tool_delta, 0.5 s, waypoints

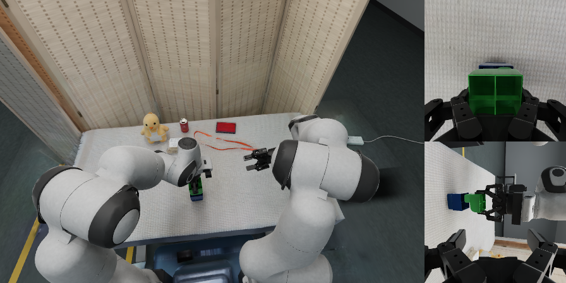R 132 842 531, -96 24 -13, -24 -97 -4, 85. L -108 965 489, -1 100 -1, 16 -1 -99, 60. Camera 1078, -2 79 62, 100 2 0

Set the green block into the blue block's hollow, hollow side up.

R500500500500500500501 L499498528501500500460
